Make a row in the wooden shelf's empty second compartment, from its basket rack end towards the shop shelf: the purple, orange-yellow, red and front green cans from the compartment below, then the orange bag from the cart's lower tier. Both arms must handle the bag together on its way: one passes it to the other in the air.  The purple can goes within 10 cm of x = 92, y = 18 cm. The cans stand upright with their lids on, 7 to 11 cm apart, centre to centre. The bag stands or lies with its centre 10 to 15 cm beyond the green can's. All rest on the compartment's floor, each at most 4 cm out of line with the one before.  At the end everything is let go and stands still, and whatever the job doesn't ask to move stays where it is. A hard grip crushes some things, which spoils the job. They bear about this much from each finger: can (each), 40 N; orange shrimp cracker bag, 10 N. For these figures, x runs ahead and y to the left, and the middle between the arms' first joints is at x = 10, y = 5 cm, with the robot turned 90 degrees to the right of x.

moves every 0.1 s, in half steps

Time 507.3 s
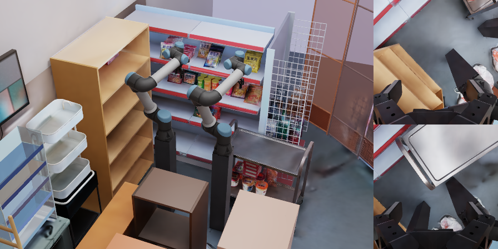C536 R604999999500600501547501412085 L484999999497600499545501411085

L504474507497502503500
L508448514493504504500
L511406526487508507500
L513374536482512511500
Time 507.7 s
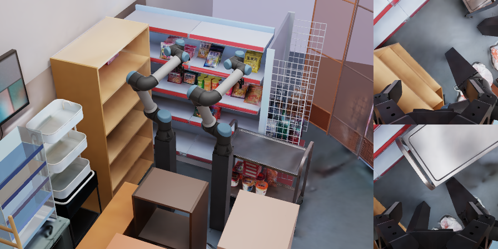C536 R604999999500600501547501412085 L485997999495600497543499410085

L511350545476516512500
L511336549472518513500
L507336552468518512500
L503338551466518513500
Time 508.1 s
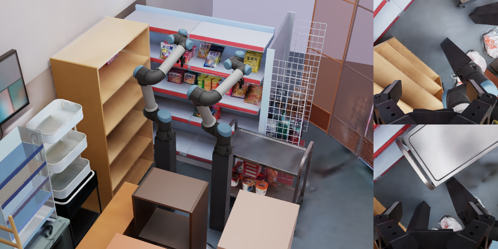C536 R604999999500600501547501412085 L486978999490599487537492407085

L496354549464518511500
L491368544463518509500
L483390537461518508500
L477406531460516506500
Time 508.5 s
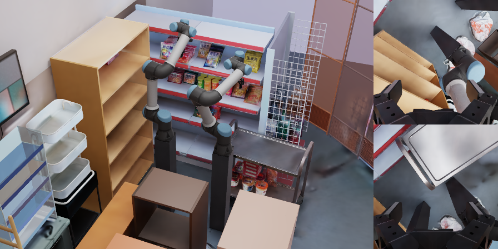C536 R604999999500600501547501412085 L485961999484595474531480407085

L471430522462516504500
L469448514463514501500
L482468517477512498500
L496482524488512493500
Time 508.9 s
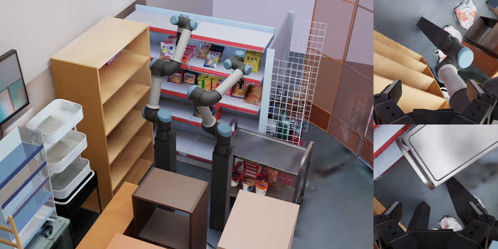C536 R604999999500600501547501412085 L482953999481591462525467409085

L510492530498512490500
L518498537503510489500
L522500538507510488500
L522500536508510490500
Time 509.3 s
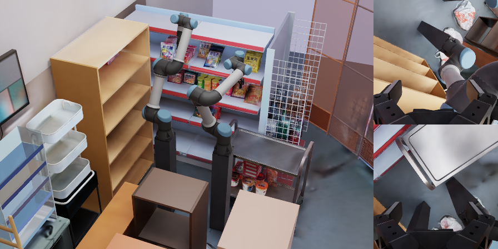C536 R604999999500600501547501412085 L484952999484592464519467407085

L518502528506508492500
L514488523513512486500
L513472517519518479500
L510460514526524473500
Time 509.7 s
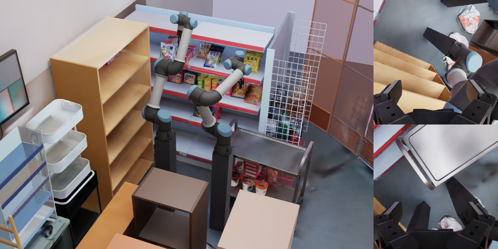C536 R604999999500600501547501412085 L486951999488595470513471405085

L507450511533528469500
L503450503537530468500
L500454498539532467500
L497470497529524476500
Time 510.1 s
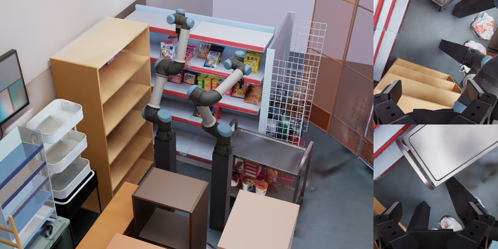C536 R604999999500600501547501412085 L487945999498599485498485401085

L497484497521518484500
L498494499510510491500
L500500500505506497500
hold
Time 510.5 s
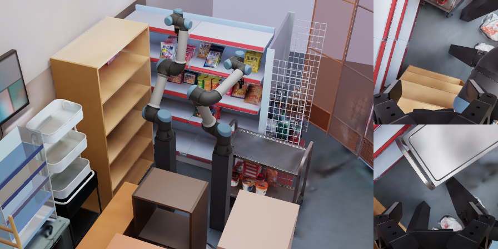C536 R604999999500600501547501412085 L486943999503600492492493401085

hold
hold
hold
hold
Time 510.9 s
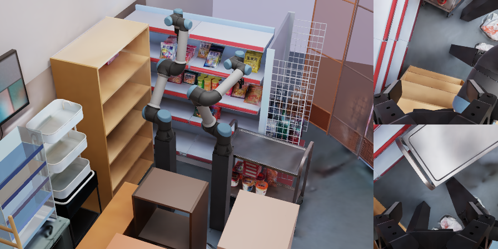C536 R604999999500600501547501412085 L486943999503600492491493401085

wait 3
L499504502
L497516513499506504500
L493536529498512509500
L488562549495522514500
L482592567492532518500
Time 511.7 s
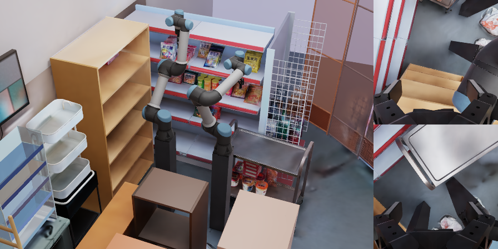C536 R604999999500600501547501412085 L486947999499600491487491401085

L473622581489540523500
L461652590485550529500
L450680593481558532500
L435706591475564533500
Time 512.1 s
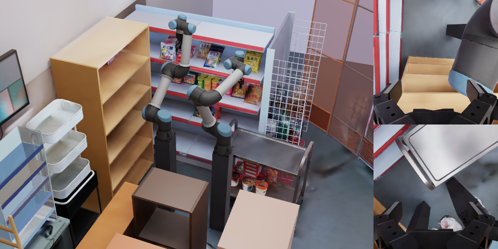C536 R604999999500600501547501412085 L482964999486598487469483406085

L421728584470570535500
L433680561474554527500
L422694549470558526500
L410706536466560527500
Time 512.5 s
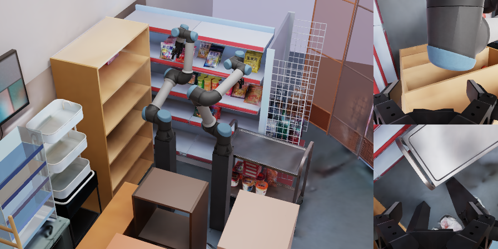C536 R604999999500600501547501412085 L474988999469593482450467420085

L392730524458566527500
L411684515464552522500
L401694501460554521500
L393696486458554521500
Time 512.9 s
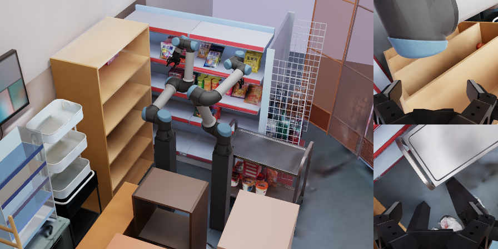C536 R604999999500600501547501412085 L463999999455586476437450441085

L379708471452558521500
L371712457447560520500
L370702445447556518500
L379682438450550515500
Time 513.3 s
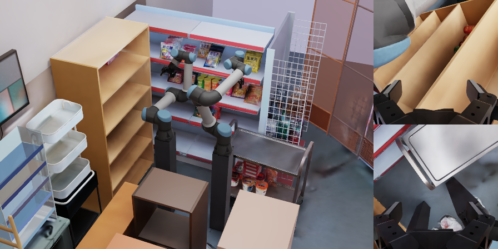C536 R604999999500600501547501412085 L449999999441576472431435469085

L391654437456544513500
L411622444463534509500
L433588455473526507500
L455556470483516504500
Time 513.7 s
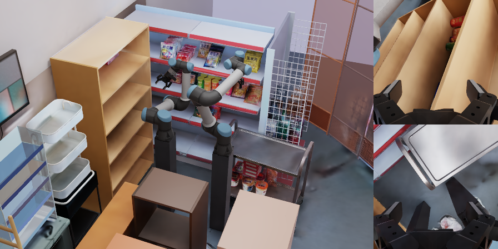C536 R604999999500600501547501412085 L438999999433568471431429491085

L473532482488508503500
L485518489494504501500
L492508494
L495504497
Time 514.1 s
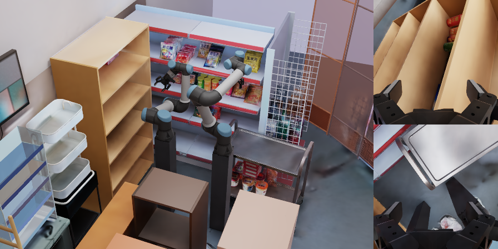C536 R604999999500600501547501412085 L436999999432567470431428496085

L496502499
L498502499
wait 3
L497510503496502501500
L486536508482506503500
L471578516460514506500
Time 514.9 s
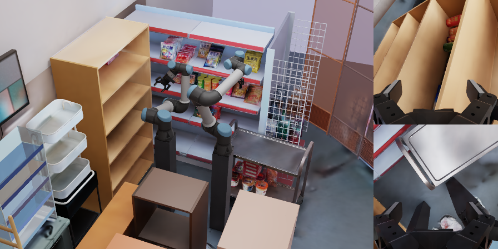C536 R604999999500600501547501412085 L434999999431566469431427498085

L450628521434520509500
L428678518410528511500
L405724508387530509500
L420684502406524506500
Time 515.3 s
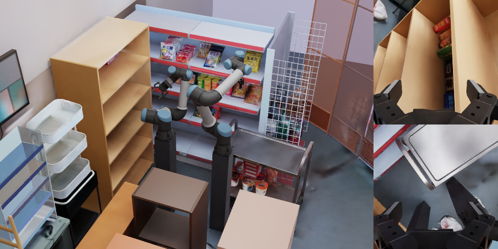C536 R604999999500600501547501412085 L427999999425550457436429529085

L407708485393524501500
L395724463385522496500
L415680466406516495500
L403698444397514492500
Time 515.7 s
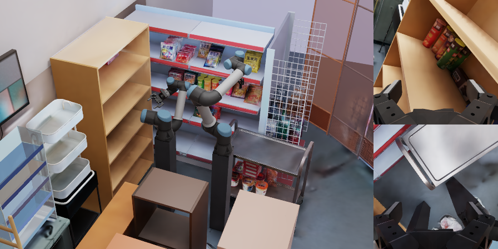C536 R604999999500600501547501412085 L415999999421529447440450562085

L401702426394510488500
L399704412391508487500
L406686408399506487500
L426646420420504487500
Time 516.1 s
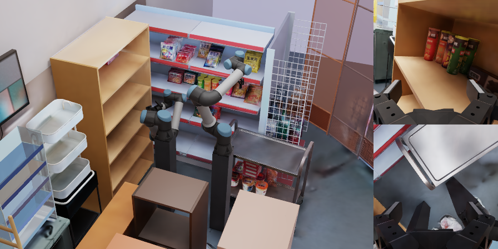C536 R604999999500600501547501412085 L404999999419508442441483579085

L451598445446502491500
L471558466467500494500
L485530483483500498500
L494514493491500498500
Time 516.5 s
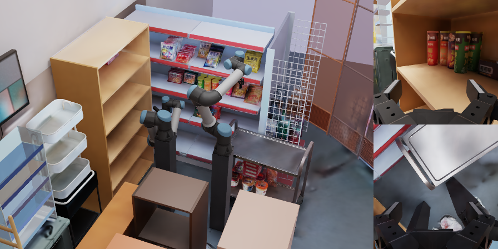C536 R604999999500600501547501412085 L399999999419500441441499581085

L498508499
L500504500
hold
hold
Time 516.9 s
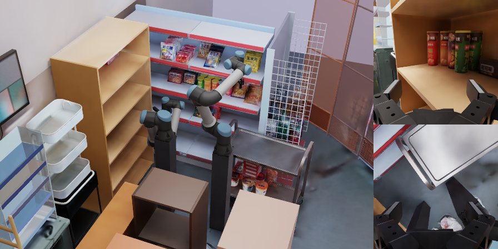C536 R604999999500600501547501412085 L399999999419500441441501581085

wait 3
L486500502
L447502503
L387504502502502501500
L320508497
L256510484502504501500
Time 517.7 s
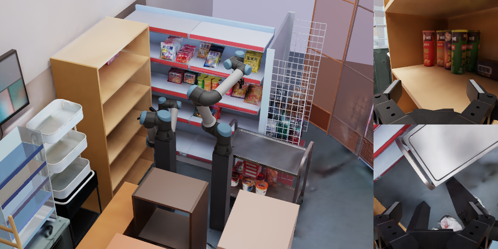C536 R604999999500600501547501412085 L387999999419500442442501581085

L294506485
L260508467
L236508444502504500500
L285506450
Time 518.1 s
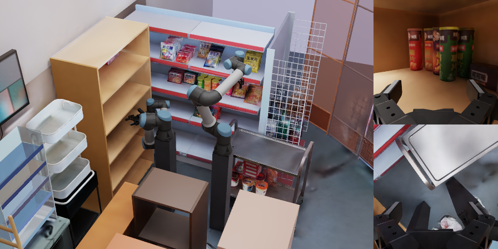C536 R604999999500600501547501412085 L359999999418500443443500582085

L263508429502504500500
L260508411500504500500
L311506425
L313506414
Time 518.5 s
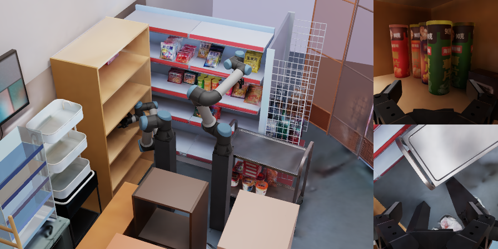C536 R604999999500600501547501412085 L332999999417500444444501583085

L335504414500504500500
L365502425
L406500446
L442498465
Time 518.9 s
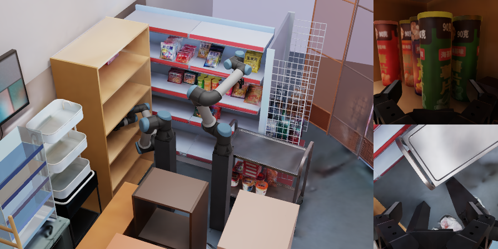C536 R604999999500600501547501412085 L315999999416500445445501584085

L469496483
L483494492
L493494498
L500496502
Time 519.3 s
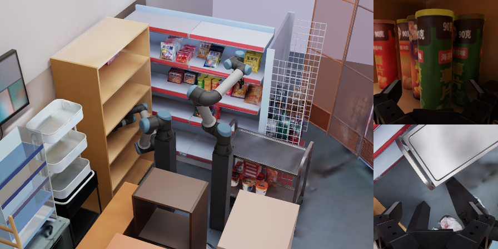C536 R604999999500600501547501412085 L312999999416500446446501584085

L503498503
L505498505
L505500505
L505500503
L505500503
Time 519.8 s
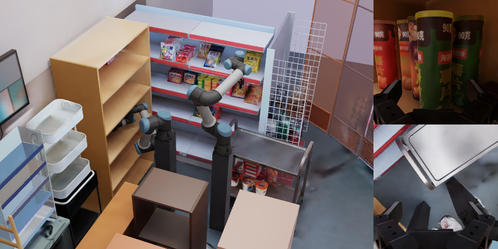C536 R604999999500600501547501412085 L312999999416500446446500584085

hold
hold
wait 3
L489502490
L480502485
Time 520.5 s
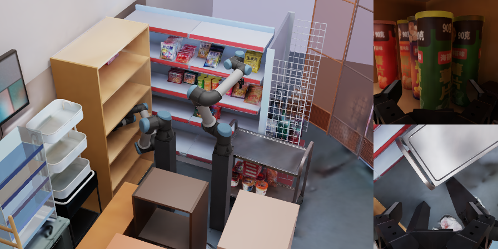C536 R604999999500600501547501412085 L312999999416500446446500584085

L470502479
L470502481
L468500479
L463500478
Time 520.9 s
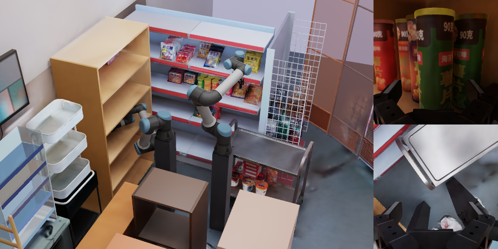C536 R604999999500600501547501412085 L309999999416500446446501584085

L461500477
L463500478
L463500476
L461500477
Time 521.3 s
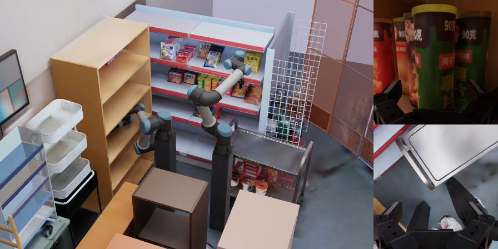C536 R604999999500600501547501412085 L305999999416500446446501584085

L459500476
L463500478
L461498477
L463498476
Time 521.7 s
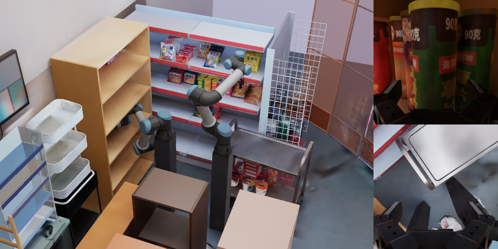C536 R604999999500600501547501412085 L301999999416500446446501584085

L463498476
L463500478
L471500483
L476500486
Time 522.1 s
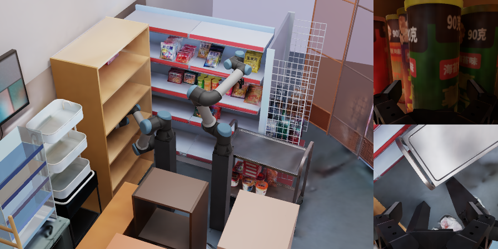C536 R604999999500600501547501412085 L297999999416500446446501584085

L479500489
L483500492500500500471
L488500495500500500471
L491500496500500500471
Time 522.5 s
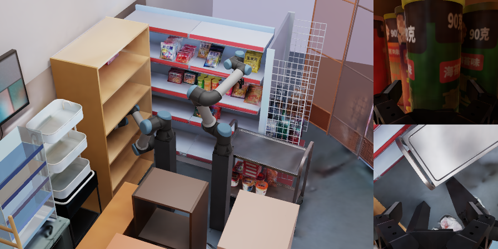C536 R604999999500600501547501412085 L295999999416500446446501584081

L493498498
L495498497500500502479
L498498499500500502493
L502494501500500502492
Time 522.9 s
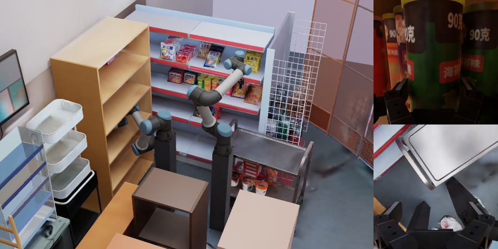C536 R604999999500600501547501412085 L294999999416500446446500584064

L507488502500500500492
L524476512
L543466524
L541470523
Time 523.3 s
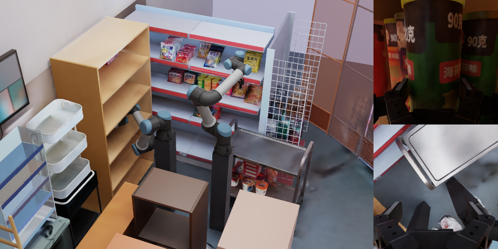C536 R604999999500600501547501412085 L296999999416500446446500584064

L534478518
L523486511
L514492505
L509494504
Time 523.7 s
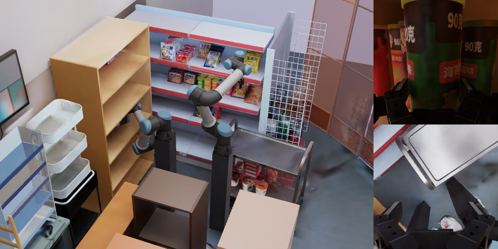C536 R604999999500600501547501412085 L299999999416500446446501584064

L507496502
L504496501
hold
hold
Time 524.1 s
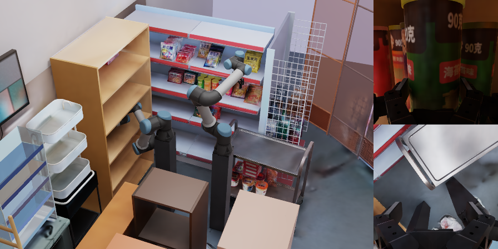C536 R604999999500600501547501412085 L299999999416500446446501584064

hold
hold
hold
hold
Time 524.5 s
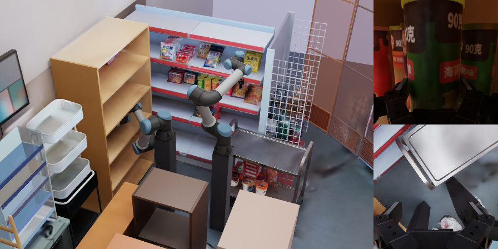C536 R604999999500600501547501412085 L299999999416500446446500584064

hold
L511502510
L546504536
L603504571
L670506605
L740508630500498500490
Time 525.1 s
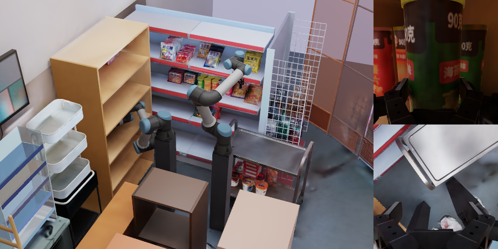C536 R604999999500600501547501412085 L310999999416500446446500584064

L706508604
L750508605
L690506571
L737506569
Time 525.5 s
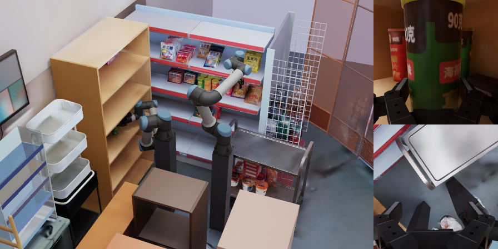C536 R604999999500600501547501412085 L337999999417500445445500583064

L780506560500498500490
L732506544
L764506531
L772506513
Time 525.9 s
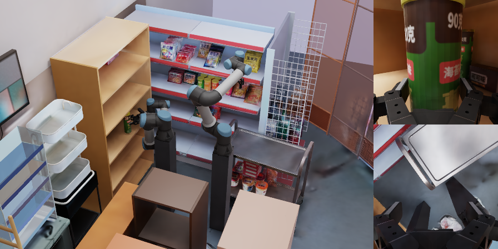C536 R604999999500600501547501412085 L367999999417500444444500583064

L716504504
L714504490
L688502483500498500490
L654502479
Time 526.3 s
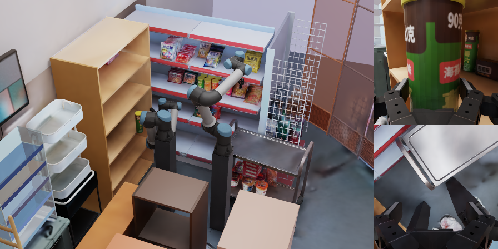C536 R604999999500600501547501412085 L393999999417500444444500583064

L607502481
L564502485
L534502489
L516502492
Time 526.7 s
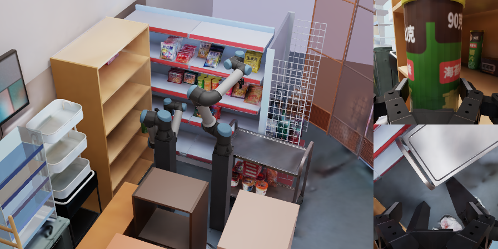C536 R604999999500600501547501412085 L403999999417500444444500583064

L507502494
L503502495
L501502496
hold
